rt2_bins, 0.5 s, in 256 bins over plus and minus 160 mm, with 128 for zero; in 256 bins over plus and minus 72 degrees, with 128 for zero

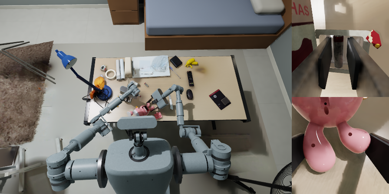R 471 -93 21, -23 60 -77, 91 42 6, 81. L 565 103 25, 6 15 -99, -35 -92 -16, 20. Camera 23 -27 1402, 36 -2 -93, -5 -100 0

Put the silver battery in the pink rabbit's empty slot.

0 128 128 128 128 128 128 34 130 128 127 128 128 128 199
